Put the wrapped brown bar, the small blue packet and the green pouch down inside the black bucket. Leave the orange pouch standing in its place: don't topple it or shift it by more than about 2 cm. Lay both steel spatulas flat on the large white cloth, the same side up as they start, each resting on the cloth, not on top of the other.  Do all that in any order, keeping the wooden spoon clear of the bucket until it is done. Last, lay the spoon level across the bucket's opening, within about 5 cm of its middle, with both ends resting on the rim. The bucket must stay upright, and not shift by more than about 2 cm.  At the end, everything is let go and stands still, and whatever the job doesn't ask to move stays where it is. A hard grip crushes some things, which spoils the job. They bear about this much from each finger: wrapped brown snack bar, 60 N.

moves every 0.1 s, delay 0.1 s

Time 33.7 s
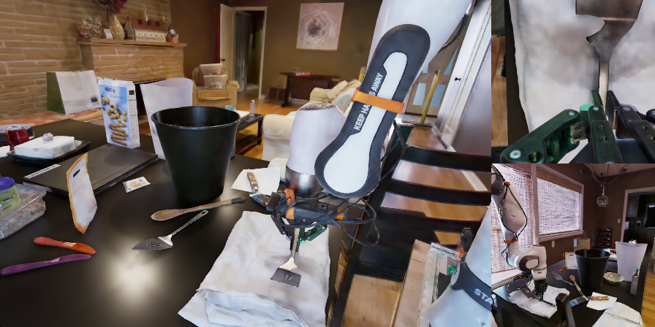C524 R533614381500600500405500531011e583453348

hold
hold
R499498500
R499498500
R500499500500500500523
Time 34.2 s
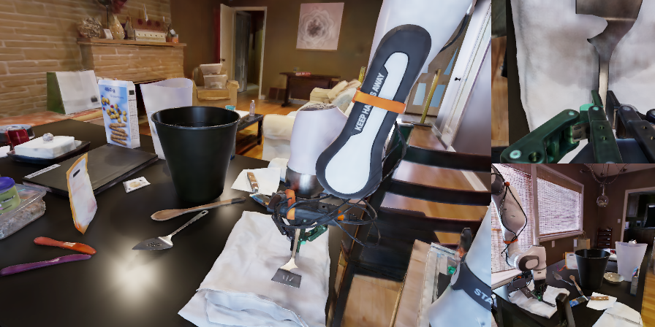C524 R533614381500600500405500530011e583453348

R500499499500500500523
R501500499500500500523
R501500499500500500513
hold
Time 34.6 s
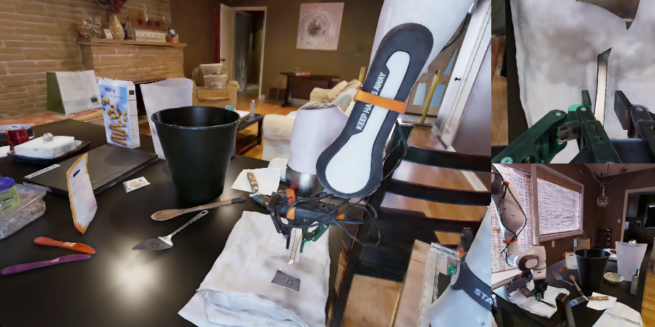C524 R533614381500600501405500530034e584453347

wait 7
R495485502
R490469503
R477464505499502500522
R466463506499502499522
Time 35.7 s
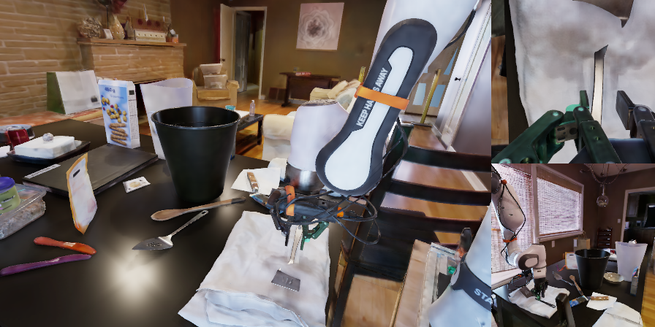C524 R532610382499600501405499532036e586452345

R466472505498502499520
R462482505498503499510
R458491505497504499500
R455495505497504498500
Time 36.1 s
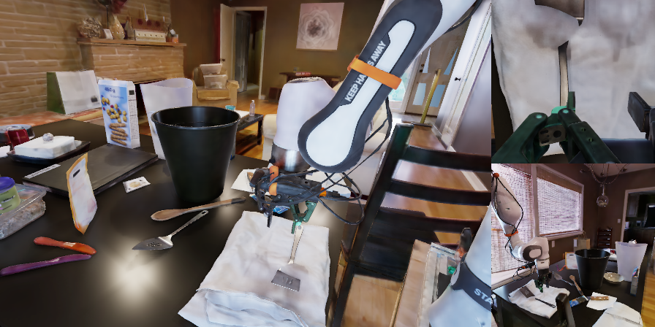C524 R521601385498600503406497534056e588451342

R451499506496505498500
R448502507496505497500
R447504509496505497500
R446506510497504497500
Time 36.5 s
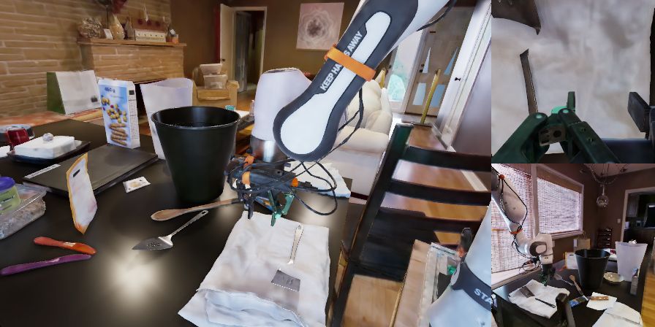C524 R508598387497600502408497538056e583452345

R446506511497504497500
R446506511497504497500
R446506511498504497500
R446506512498504497500
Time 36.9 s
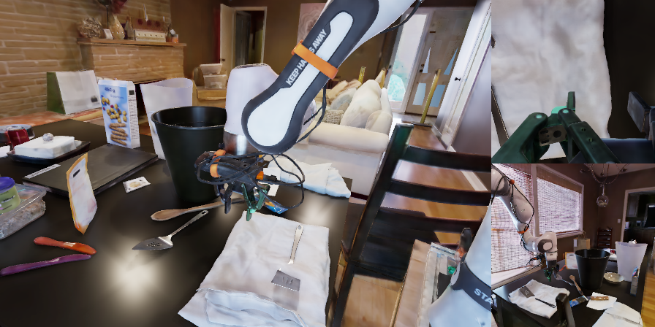C524 R494597390497600502409496542056e576456349

R446506512498505496500
R447506513498505496500
R447507514498505496500
R447507515498504497500
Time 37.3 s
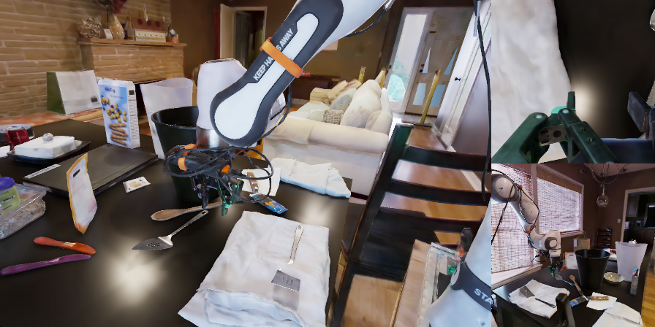C524 R479596392497600502411497546056e568461353

R449510516498504497500
R453513515498504497500
R459514513498504496500
R468515511498503496500
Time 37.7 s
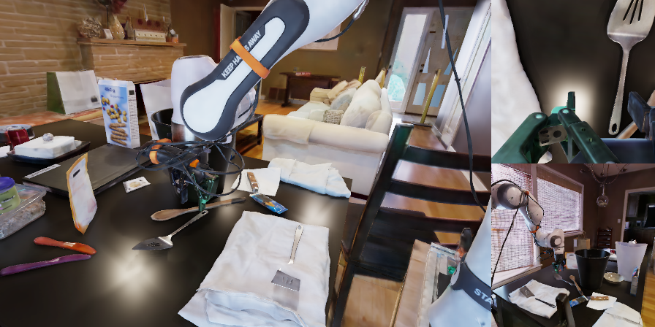C524 R465596395497600501413497550056e561466356

R475518509499502496500
R481520508499501497500
R486520507499501497500
R489520506499501497500
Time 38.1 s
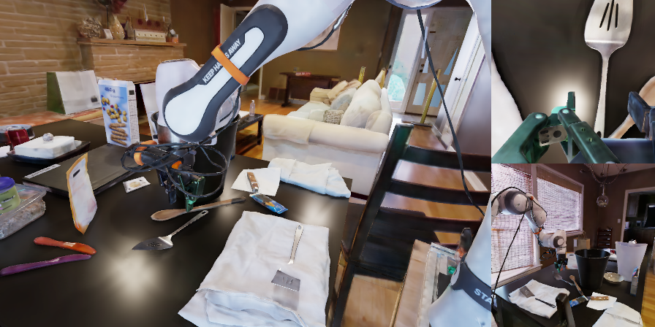C524 R459598397497600501414497551056e556471358

R491518506499501497500
R492517505499501497500
R492516504499501497500
R492516504499501497500
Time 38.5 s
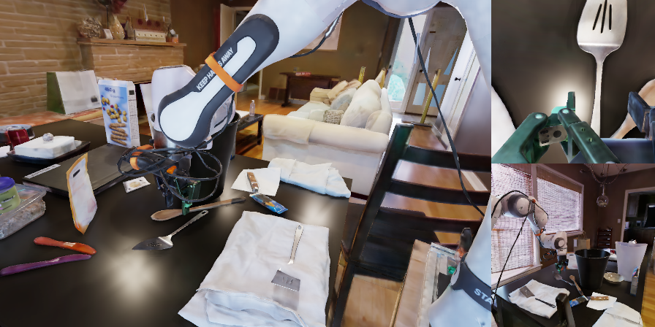C524 R457601398498600501414497552056e553473359

R494514504499501497500
R497512504499501497500
R499511503499500497500
R500509503499500497500
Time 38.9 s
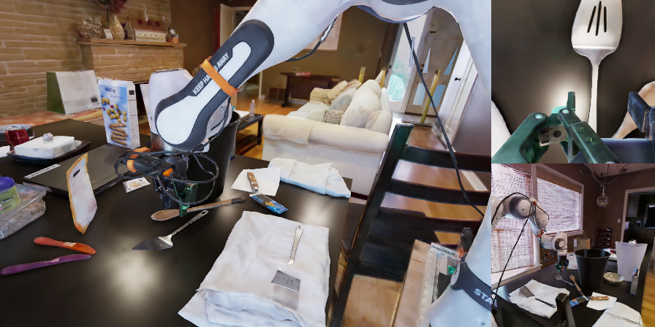C524 R456602398497600501415497552056e552475359

R500509503499500497500
R500509502499500497500
R499508502
R499506502
